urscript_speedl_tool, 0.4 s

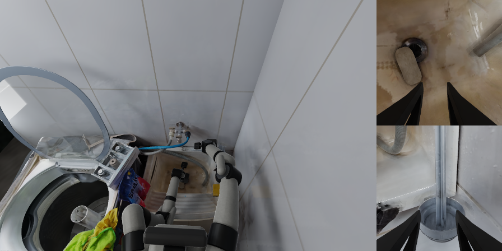R 152 1011 668, 22 91 34, 11 -37 92, 45. L -36 1268 577, 30 92 26, 93 -22 -30, 30. Camera 1108, -1 75 66, 100 1 0

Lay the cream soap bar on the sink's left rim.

speedl(in_tool([0.000, 0.000, 0.000, 0.00, 0.00, 0.00]), a=5) # right
rq_move(125) # right
speedl(in_tool([-0.010, -0.015, 0.023, 0.03, 0.03, 0.01]), a=5) # left
rq_move(103) # left
